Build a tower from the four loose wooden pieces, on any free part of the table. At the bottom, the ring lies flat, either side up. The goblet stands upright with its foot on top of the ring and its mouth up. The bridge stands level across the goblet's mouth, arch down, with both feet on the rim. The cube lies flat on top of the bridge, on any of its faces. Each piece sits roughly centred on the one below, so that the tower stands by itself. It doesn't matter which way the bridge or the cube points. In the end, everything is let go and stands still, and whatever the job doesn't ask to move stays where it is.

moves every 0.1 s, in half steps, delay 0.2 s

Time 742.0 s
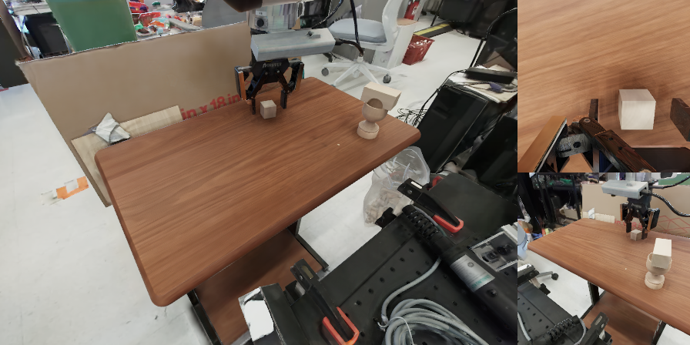C545 R506578378500600500406500467071e553448289

hold
hold
hold
hold
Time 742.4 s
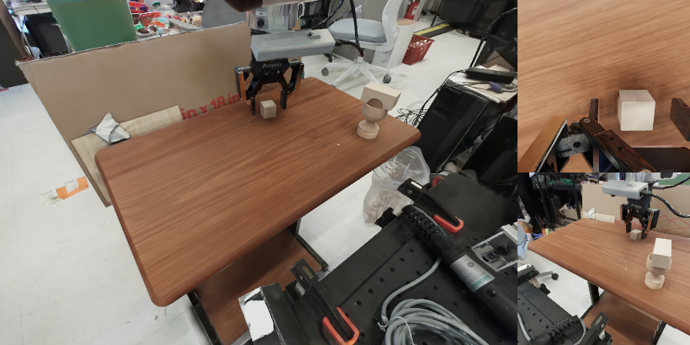C545 R506578378500600500406500467071e553449289

hold
hold
R499500498499500498460
R500498500499500498460
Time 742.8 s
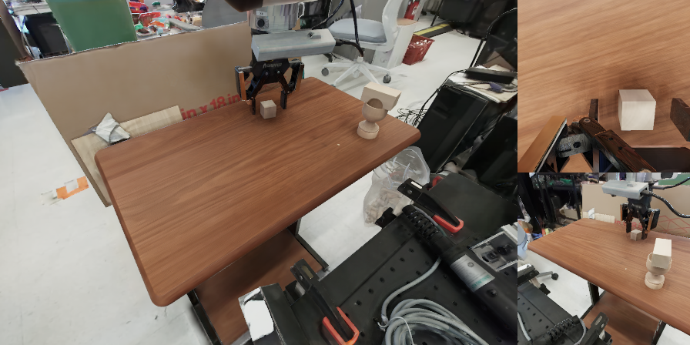C545 R506578378500600500406500467071e553449289

R500500500499500498460
R501500497499500498460
R501500497499500498460
R501498497499500498460
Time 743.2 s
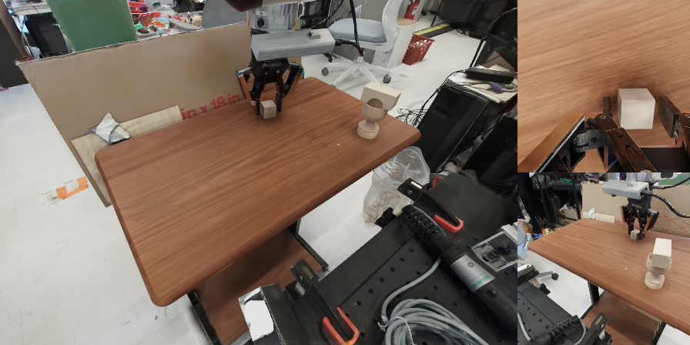C545 R506578378500600500406500467039e553449290

R501498497499500498470
R501500497499500498471
R502486499500500500471
R502472499502500499471
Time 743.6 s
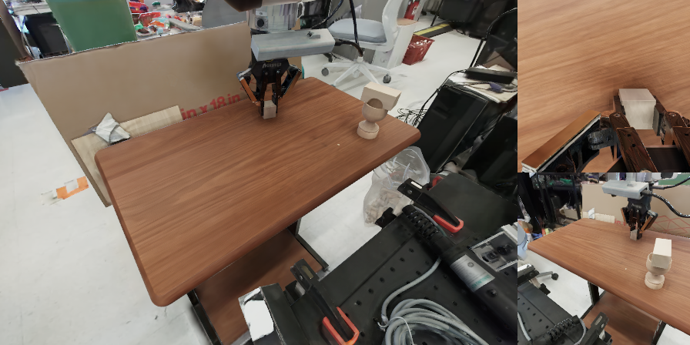C545 R506578378500600499406500466029e553449290

R510448497
R518426492
R537400486
R558384477
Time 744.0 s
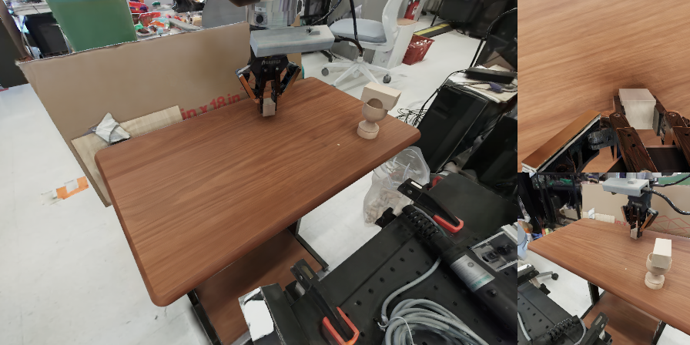C545 R505575379499600500406499467029e554446288

R585380464
R607384453
R615404446
R616426442
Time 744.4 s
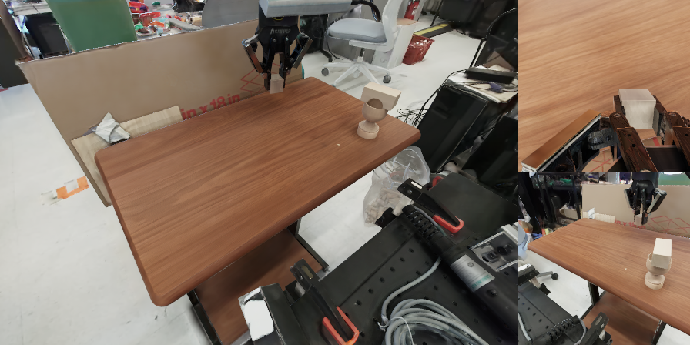C545 R512559378500600500405500467029e560438283

R609442441
R605458443
R606466445
R605470447
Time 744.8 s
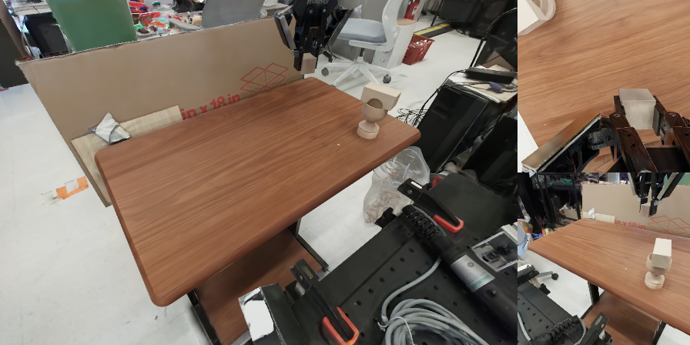C545 R527549373500600499405500468029e568428276

R606476451
R601482455
R591488458
R571490465
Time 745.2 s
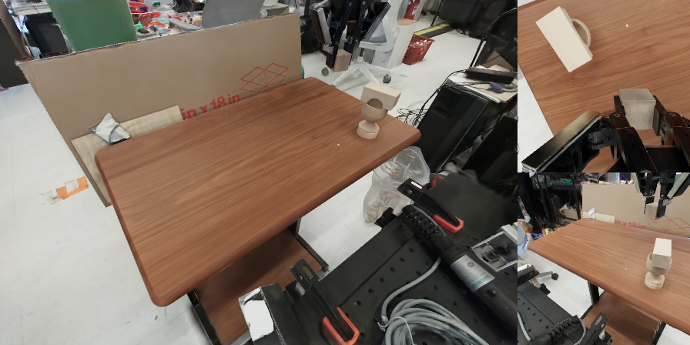C545 R541547368501600498405500468029e575423271

R559494468
R550498473504496501490
R547500476504496501490
R543500482506498500490
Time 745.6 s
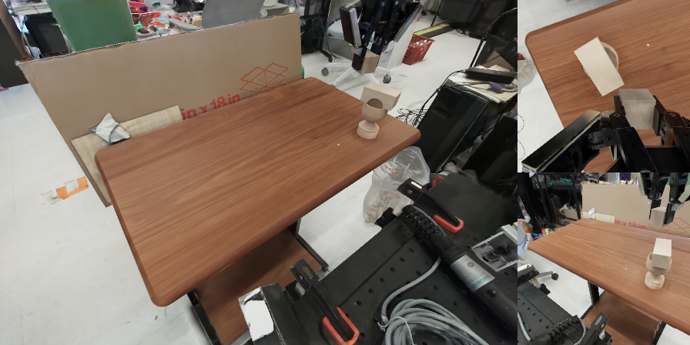C545 R550546364500600497405500468029e579420268

R539500485506498500490
R529498486506498500490
R527498487506498500490
R526498489506498500490
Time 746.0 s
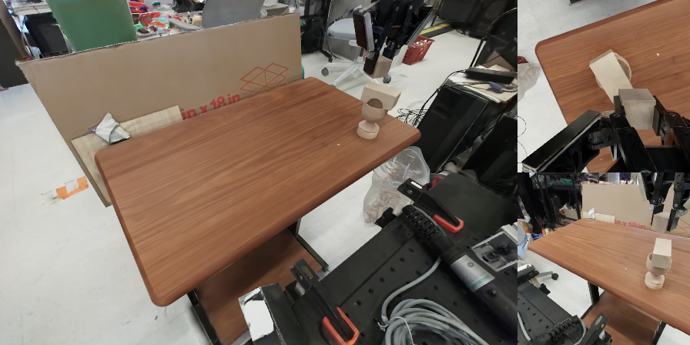C545 R554547363501600497405500468029e581420267

R528500489506496500490
R530502488506496500490
R524500490506498500490
R520496491506498500490
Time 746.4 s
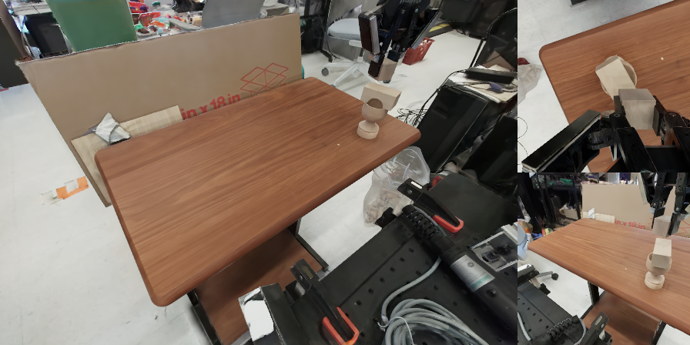C545 R556548362501600497405500467029e581419266

R515494493506498500490
R513492494506498500490
R513492496506498500490
R513492494506498500490
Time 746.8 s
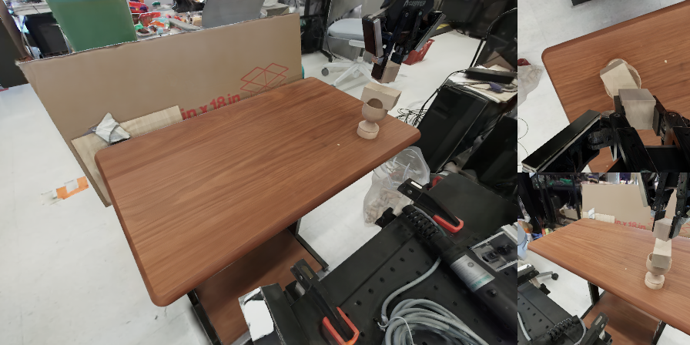C545 R557549362501600497405500468029e582419266

R513494494
R508494493
R503496497
hold
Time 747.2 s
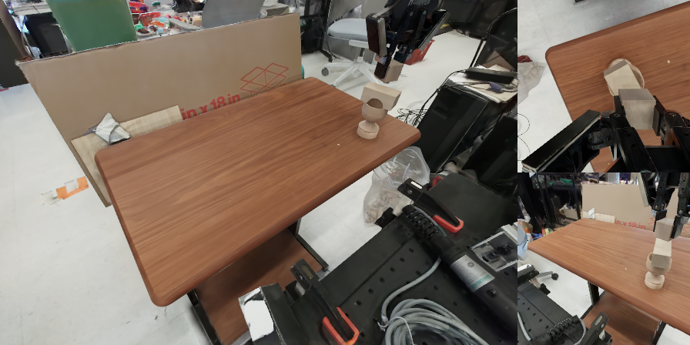C545 R559548361501600499406500467029e583418265

hold
R499504503
R499504503
R499504503
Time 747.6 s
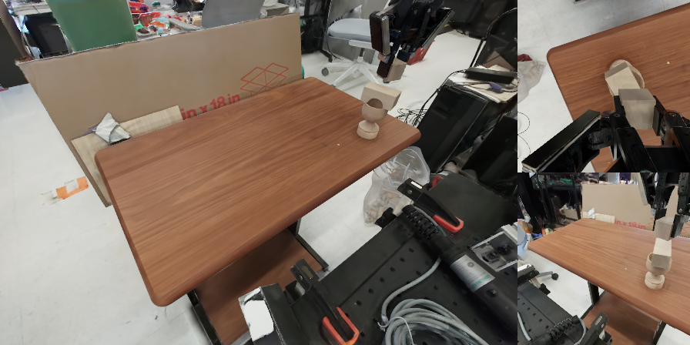C545 R559547361500600500406500467028e584418264

R499504503
R499504503
R499504503
R499504503
R499512503
R499516504
R499520503
R497518503
R497518503
R496518501
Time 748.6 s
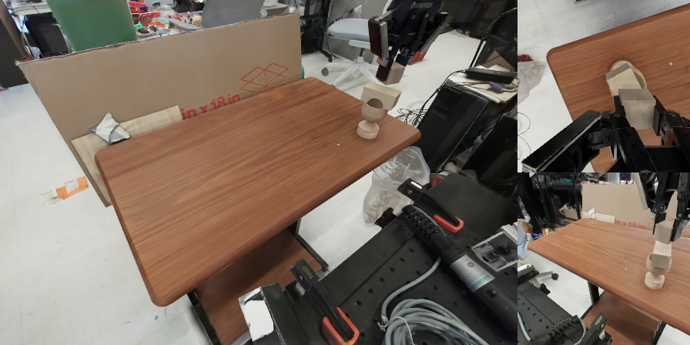C545 R559550361501600500406501467029e583419265

R496514501
R494512500
R494508500
R494506500
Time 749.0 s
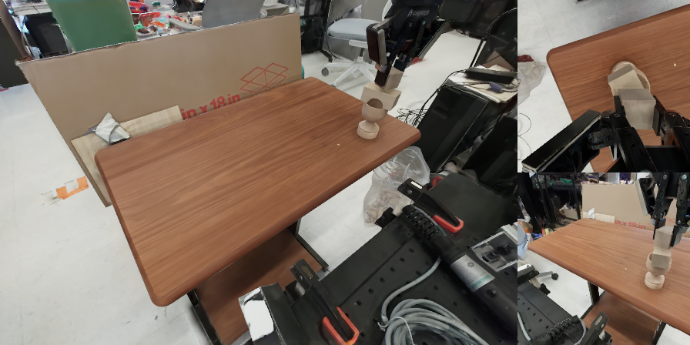C545 R560552361502600500406502467029e582419266

R493504498
R493502498
R493502498
R493502498
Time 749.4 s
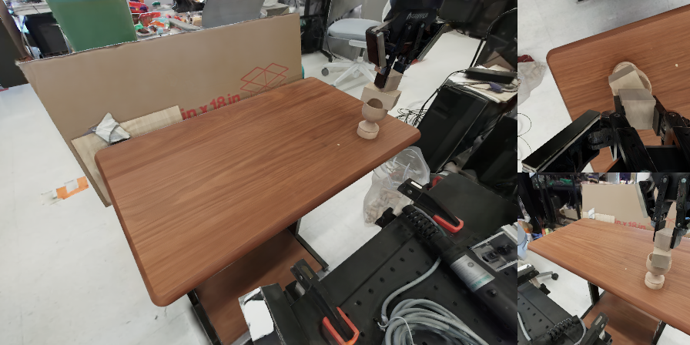C545 R560553361502600500406502467028e582419267

R493502498
R493500498
R496500499
hold
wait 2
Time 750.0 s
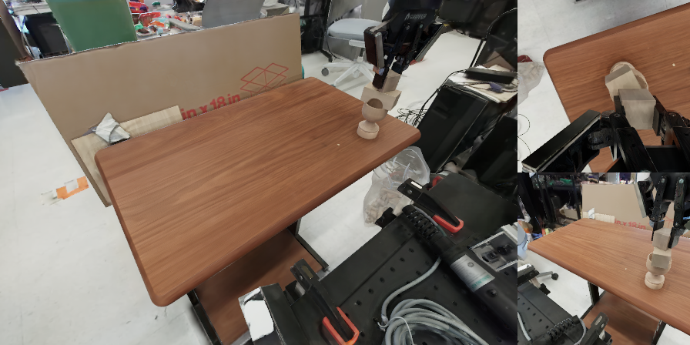C545 R559553361501600500406501467028e582419267

hold
hold
hold
hold
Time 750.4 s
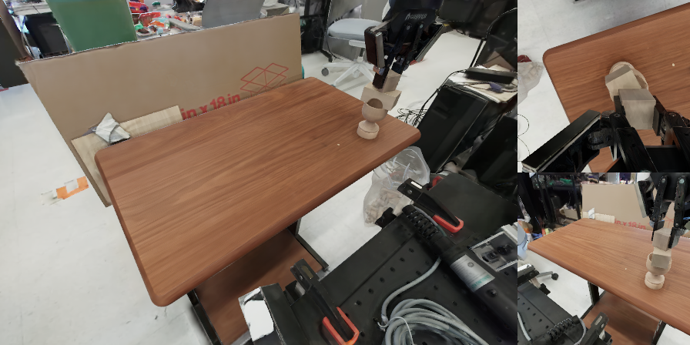C545 R559553361501600500406500467028e582419267

R500500500500500500540
R500500500500500500540
R500500500500500500540
R500500500500500500540
R500488500500500500540
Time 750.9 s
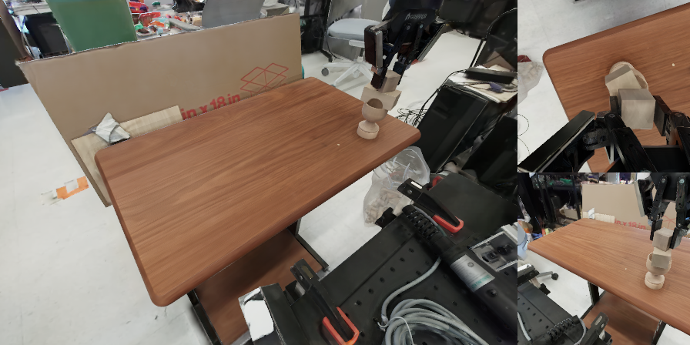C545 R559553361501600500406500467045e582419267

R500478500500500500533
R500456500500500500523
R501436497500500500514
R511414482498500501505
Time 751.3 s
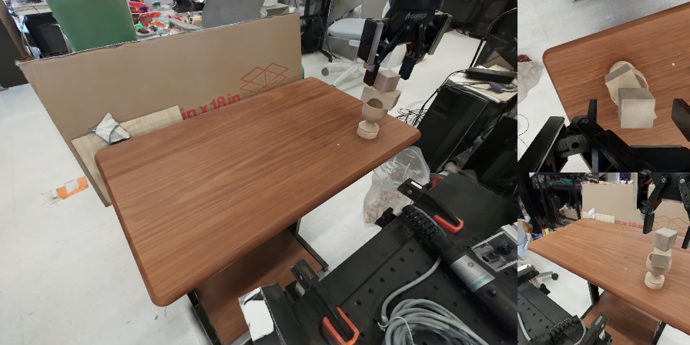C545 R559552362500600500406500467082e582419266

R522400465
R532404456
R540412449
R538434450
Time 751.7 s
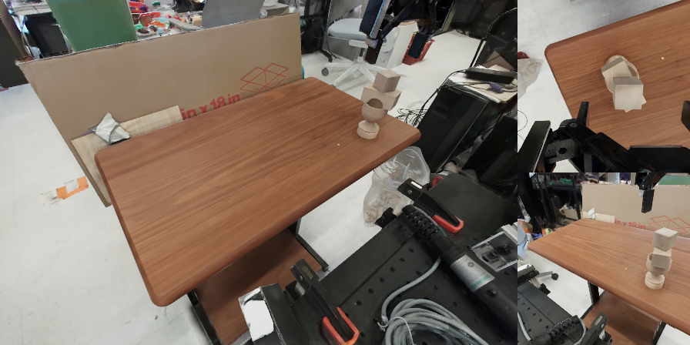C545 R559541361498600500406498466087e586417260

R534452455498502494500
R527470466498502494500
R521484474498502492500
R519492481498502492500
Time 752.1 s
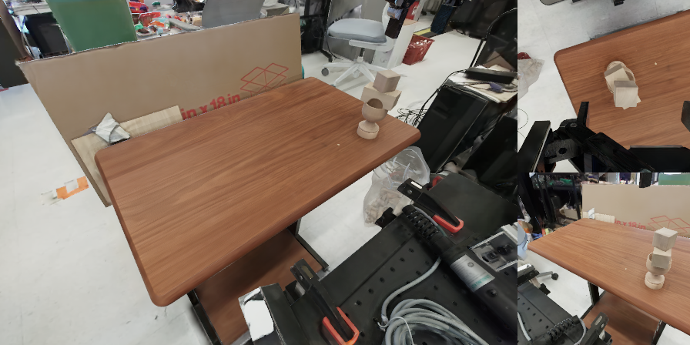C545 R561532356497600500406497466087e591414253

R518496484498502492500
R517494486499504492500
R517494486499504492500
R513492487
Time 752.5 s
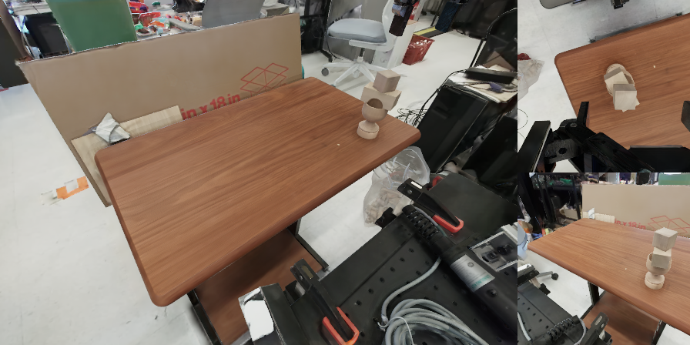C545 R562532355498600500406498465087e592414251

R508494491
R503496495
hold
hold
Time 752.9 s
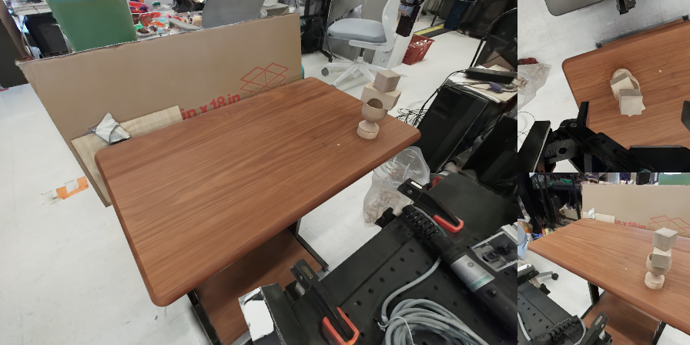C545 R564531354501600500406500467087e593414250

hold
hold
hold
hold
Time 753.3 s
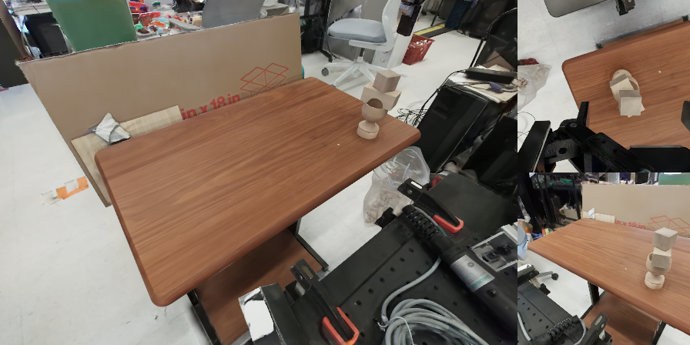C545 R564531354501600500406500467087e593413250

hold
hold
hold
hold
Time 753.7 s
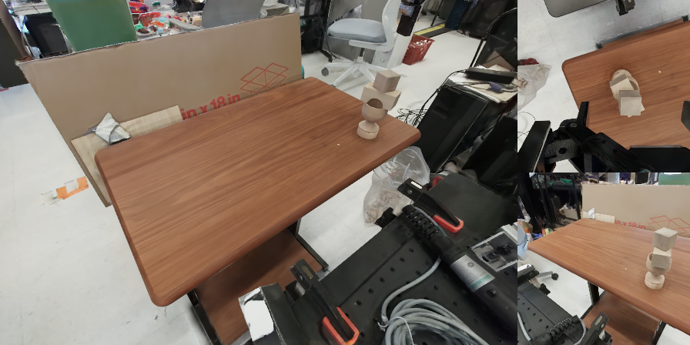C545 R564531354501600500406500467087e593413250

hold
hold
hold
hold
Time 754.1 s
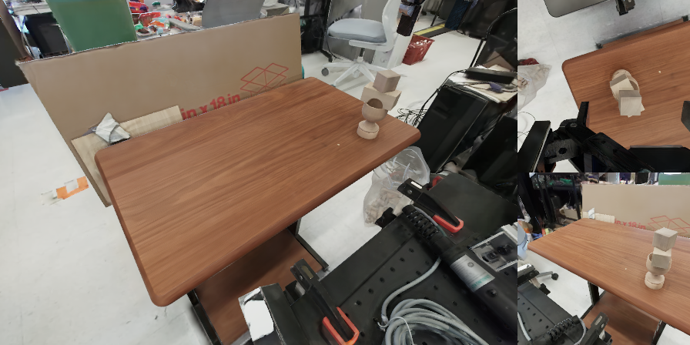C545 R564531354501600500406500467087e593413250

hold
hold
hold
hold
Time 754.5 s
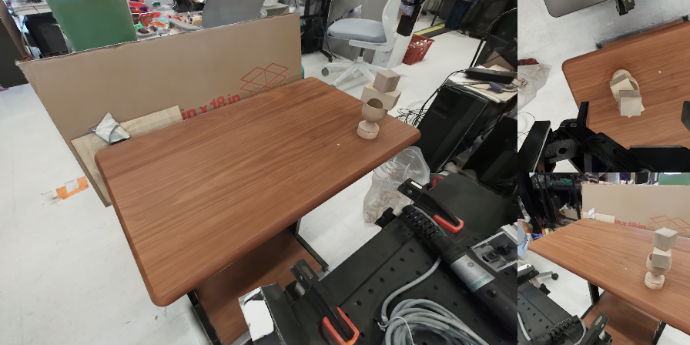C545 R564531354501600500406500467087e593413250

done
